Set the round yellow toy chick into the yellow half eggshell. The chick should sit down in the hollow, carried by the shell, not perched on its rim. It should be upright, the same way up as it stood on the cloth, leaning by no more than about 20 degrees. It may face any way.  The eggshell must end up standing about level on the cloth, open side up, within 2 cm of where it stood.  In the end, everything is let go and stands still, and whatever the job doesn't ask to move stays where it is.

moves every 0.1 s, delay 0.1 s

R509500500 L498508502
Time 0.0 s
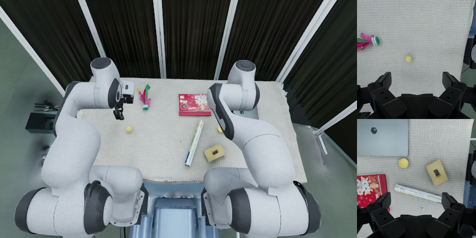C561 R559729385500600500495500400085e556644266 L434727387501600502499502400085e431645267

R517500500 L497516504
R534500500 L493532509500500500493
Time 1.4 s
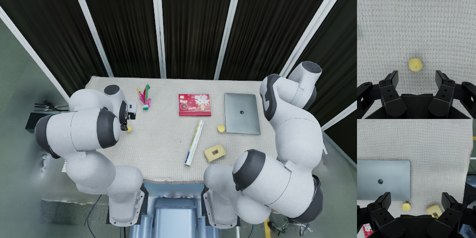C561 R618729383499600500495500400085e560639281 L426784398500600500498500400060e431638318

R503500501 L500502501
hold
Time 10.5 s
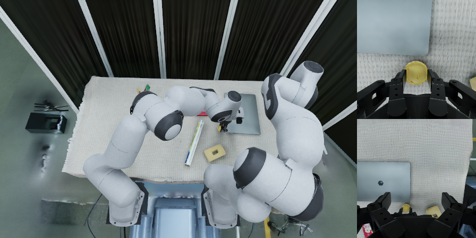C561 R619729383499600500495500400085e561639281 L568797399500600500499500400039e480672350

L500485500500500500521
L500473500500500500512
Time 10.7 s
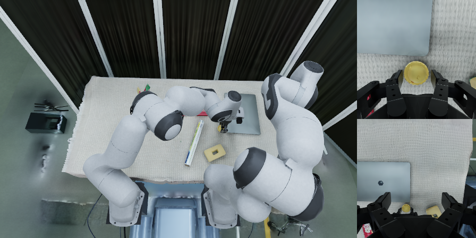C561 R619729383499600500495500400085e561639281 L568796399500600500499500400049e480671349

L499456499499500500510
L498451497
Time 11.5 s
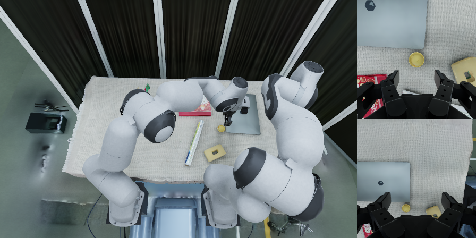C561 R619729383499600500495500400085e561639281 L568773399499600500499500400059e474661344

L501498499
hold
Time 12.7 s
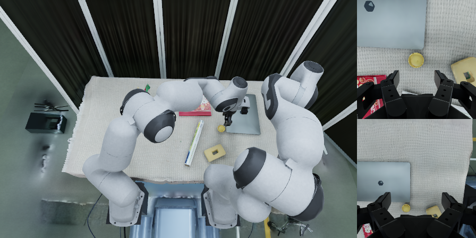C561 R619729383499600500495500400085e561639281 L568772399500600499499499400059e474661344

hold
hold
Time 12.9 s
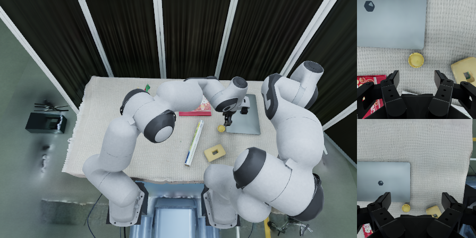C561 R619729383499600500495500400085e561639281 L568772399500600499499499400059e474661344

hold
hold
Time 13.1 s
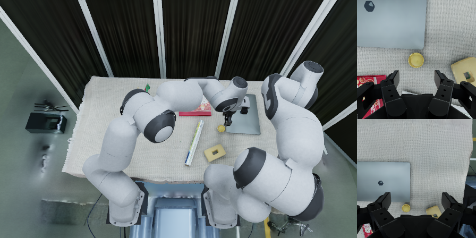C561 R619729383499600500495500400085e561639281 L568772399500600499499499400059e474661344

done
